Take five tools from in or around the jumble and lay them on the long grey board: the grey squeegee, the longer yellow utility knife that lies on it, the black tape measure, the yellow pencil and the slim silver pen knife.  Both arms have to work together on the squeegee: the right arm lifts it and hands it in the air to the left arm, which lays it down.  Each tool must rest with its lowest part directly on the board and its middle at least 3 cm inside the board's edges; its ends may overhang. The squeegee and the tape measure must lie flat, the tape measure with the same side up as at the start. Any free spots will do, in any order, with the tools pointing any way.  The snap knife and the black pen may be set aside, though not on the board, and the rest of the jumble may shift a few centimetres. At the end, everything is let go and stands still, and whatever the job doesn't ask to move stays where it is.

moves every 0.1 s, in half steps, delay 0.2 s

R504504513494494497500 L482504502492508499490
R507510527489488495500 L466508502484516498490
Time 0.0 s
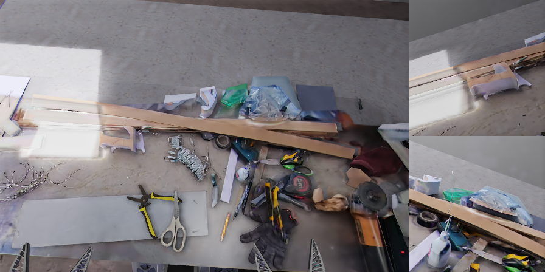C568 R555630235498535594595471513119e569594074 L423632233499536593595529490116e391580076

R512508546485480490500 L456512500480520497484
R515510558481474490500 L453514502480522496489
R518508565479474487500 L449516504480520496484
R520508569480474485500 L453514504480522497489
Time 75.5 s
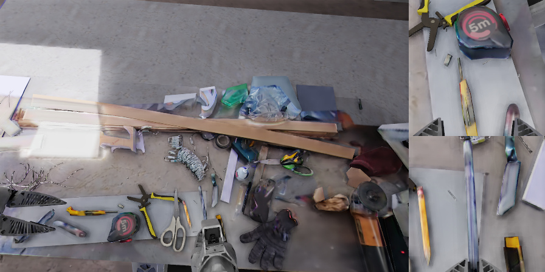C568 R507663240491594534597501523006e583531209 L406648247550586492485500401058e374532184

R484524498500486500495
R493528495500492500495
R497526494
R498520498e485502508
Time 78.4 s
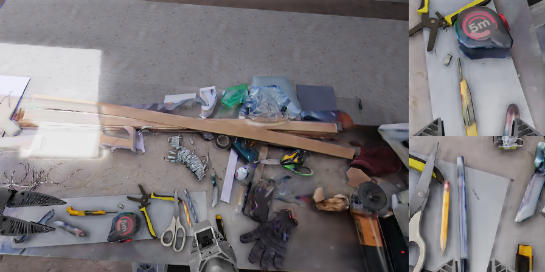C568 R510657239488594532594501533035e585523204 L406648247550586492485500401058e374532184

R538454505502500500511
R532466504500500500510
R522470503500500502506
R516478502500500502507
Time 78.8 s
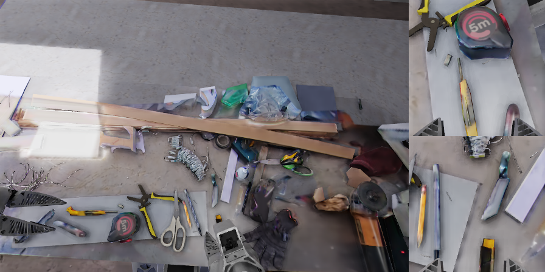C568 R519648239488594533595500533055e595517193 L406648247550586492485500401058e374532184

R512482502500500500505
R508490501e516510488
R504496499e515514494
hold
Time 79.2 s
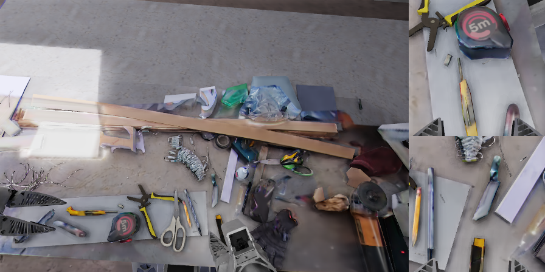C568 R522645239489594533595500532060e597516189 L406648247550586492485500401058e374532184

hold
hold
hold
hold
hold
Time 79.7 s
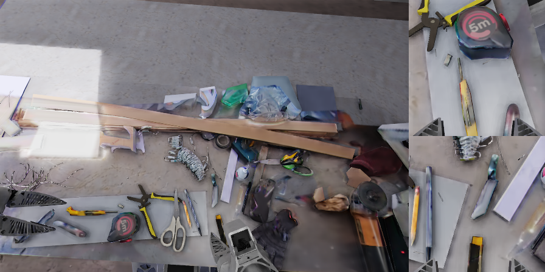C568 R522645239488594533595500532060e598517189 L406648247550586492485500401058e374532184

hold
hold
hold
hold
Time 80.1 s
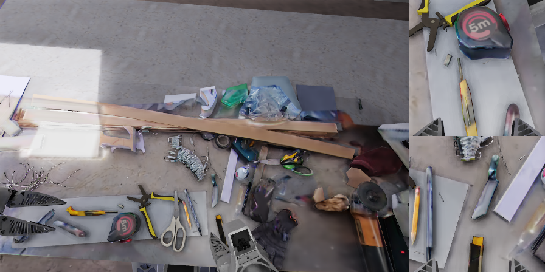C568 R521645239488594533595500532060e599517189 L406648247550586492485500401058e374532184

hold
hold
hold
hold
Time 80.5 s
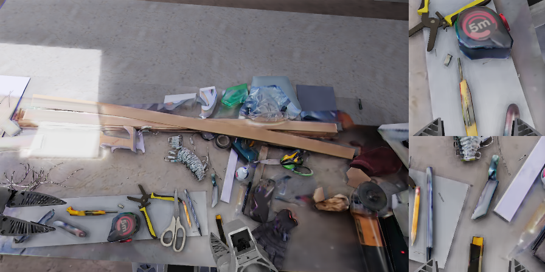C568 R521645239488594533595500532060e599517189 L406648247550586492485500401058e374532184

hold
hold
hold
hold
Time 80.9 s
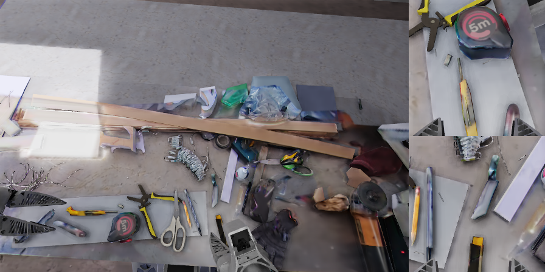C568 R521645239488594533595500532060e599517189 L406648247550586492485500401058e374532184

done
